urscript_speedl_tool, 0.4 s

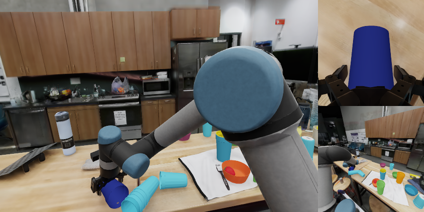R -234 501 567, -20 95 24, 76 -1 65, 85. Camera 540, -2 27 96, 100 6 0

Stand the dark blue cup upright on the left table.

speedl(in_tool([0.001, 0.001, -0.001, 0.02, -0.01, 0.00]), a=5)
rq_move(122)
